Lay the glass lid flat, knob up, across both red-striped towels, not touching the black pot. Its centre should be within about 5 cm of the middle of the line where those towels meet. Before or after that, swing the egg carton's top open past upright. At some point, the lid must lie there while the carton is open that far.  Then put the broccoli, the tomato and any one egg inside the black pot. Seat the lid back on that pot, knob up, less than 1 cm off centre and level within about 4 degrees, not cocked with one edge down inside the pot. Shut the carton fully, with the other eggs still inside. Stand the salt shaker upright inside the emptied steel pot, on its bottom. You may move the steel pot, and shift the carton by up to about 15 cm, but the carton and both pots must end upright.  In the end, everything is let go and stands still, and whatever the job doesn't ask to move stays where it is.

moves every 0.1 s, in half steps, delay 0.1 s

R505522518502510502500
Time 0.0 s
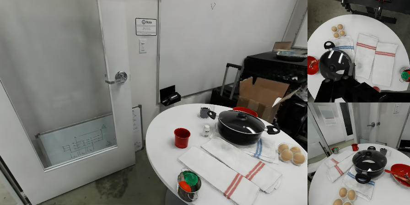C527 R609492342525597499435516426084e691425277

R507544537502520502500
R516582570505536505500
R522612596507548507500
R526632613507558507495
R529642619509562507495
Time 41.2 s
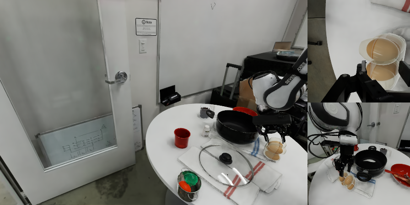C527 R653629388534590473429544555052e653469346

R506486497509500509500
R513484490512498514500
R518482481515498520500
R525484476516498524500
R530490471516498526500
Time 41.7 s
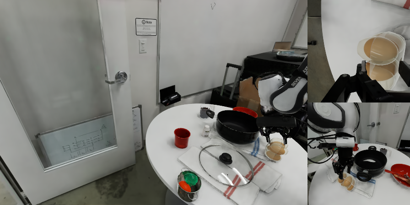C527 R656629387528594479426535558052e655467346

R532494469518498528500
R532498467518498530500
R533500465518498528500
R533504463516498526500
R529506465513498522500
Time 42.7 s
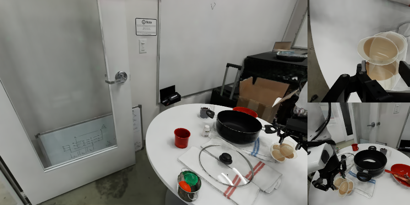C527 R664628382502600501422501562052e670462349

R524530468501496508507
R519524479505496509500
R520520481503496508505
R520522481503496506500
R523522478
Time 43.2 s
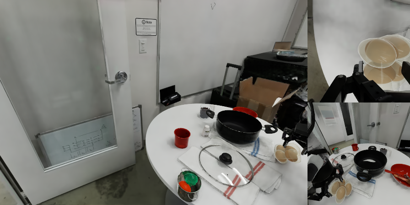C527 R668631378497600503422495562063e674466353

R521522479
R518516487
R517506493503494504500
R516496500502494502500
R520494497500496498500
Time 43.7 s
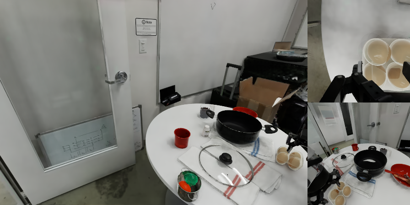C527 R671635373496600502422496562062e676469355

R518494497
R514494498
R514494498
R514494498
R514494498
R514494498
R514494498
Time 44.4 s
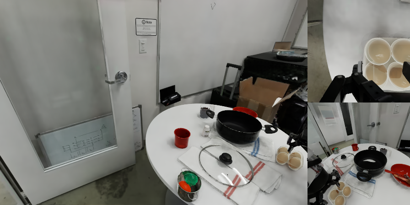C527 R671635373496600502421496561062e677469355

R512494498
R510494499
R506494501
R500496502
R499496504
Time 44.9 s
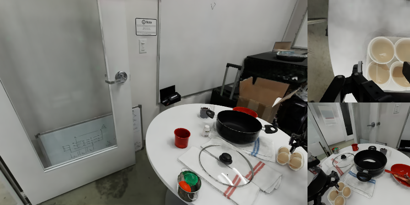C527 R673635373497600502421497561062e677469355

R497496505
R497496505
R495496505
R494496503
R494496503
R494496503
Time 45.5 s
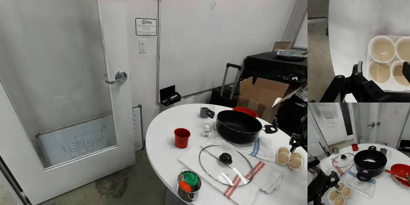C527 R674635373497600502421497561062e677469355

R494498501
R494498499
R496500499
hold
hold
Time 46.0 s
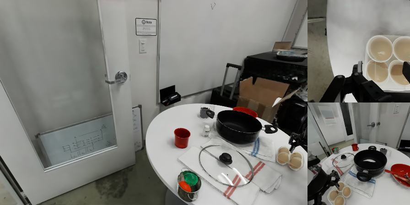C527 R673635373497600502421496561062e677468354

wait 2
R500478498495490497500
R500454498493482495500
R492434503488462490500
R487420506484446486500
R477420511482434484512
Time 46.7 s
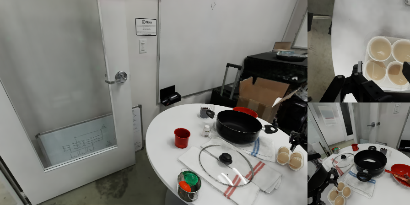C527 R671628373502600494411504545063e675460349

R472424514481428482512
R471440520481434482520
R469454527484440484511
R484476527490458487509
R495492523497476492500
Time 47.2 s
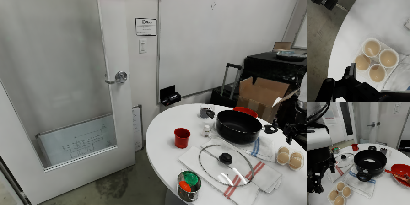C527 R664617374513598486402515511084e672451341

R504504516499486496500
R510508513502492498500
R510508515502494498500
R510508515
R510508515
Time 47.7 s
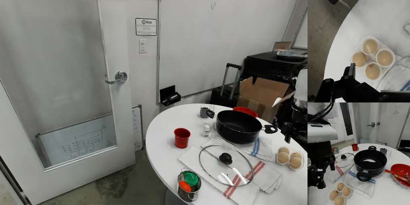C527 R664616375515598486401516505083e671450340

R508508513
R503510508
R501508504
R498506500
hold
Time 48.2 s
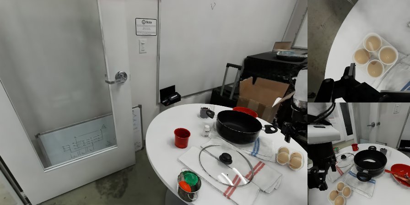C527 R665617376516598486402517505083e671451340

hold
hold
hold
R504518483497500496500
R510540468495500493500
R517568449490500487500
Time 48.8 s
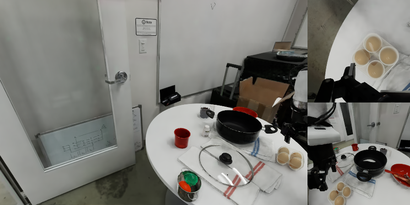C527 R665619375517597485402518506083e670453342

R521588438488500484500
R519598451490498487500
R517604465497498492500
R514598484
R513590494
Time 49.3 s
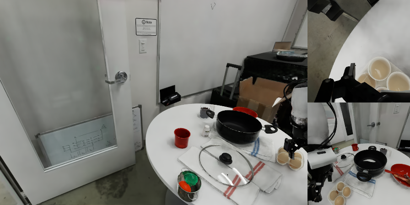C527 R668634364523595479403525504083e664464348

R510576501
R507564505
R505542507
R501524508
R492514515511498508500
